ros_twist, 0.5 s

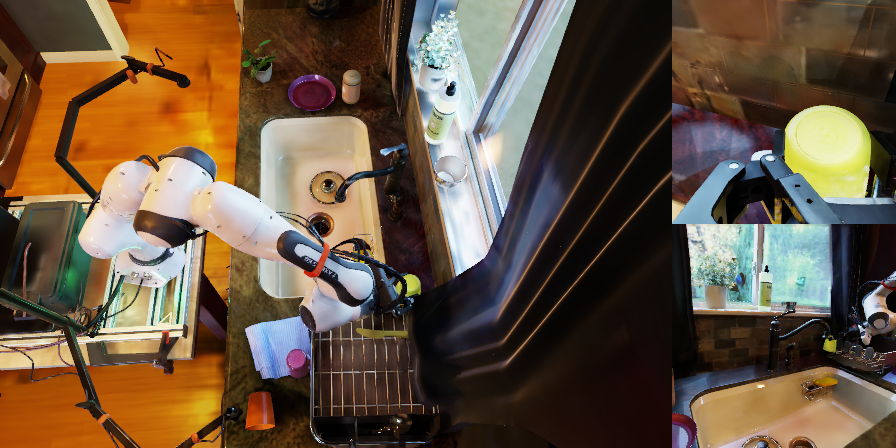R 760 -160 134, 82 36 -44, 37 -93 -7, 61. Camera 522 -549 1284, 3 45 -89, 100 -3 2

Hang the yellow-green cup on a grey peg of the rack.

twist: {linear: {x: 0.001, y: 0.001, z: 0.000}, angular: {x: 0.00, y: 0.00, z: 0.00}}
gripper: {position: 0.021}
